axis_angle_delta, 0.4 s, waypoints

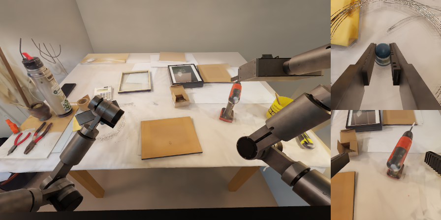R 580 -290 300, 76 0 -65, 0 -100 0, 92. L 640 325 42, 51 35 -79, 56 -83 -1, 16. Base. Head 0 45. Camera 144 4 573, 72 -1 -69, -2 -100 -1

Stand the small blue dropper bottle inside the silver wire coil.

right position: 0.0 0.0 0.0
left position: 0.0 0.0 -0.5; gripper: 0.1
base: 0.0 0.0 0.0
head: 0.0 -0.1
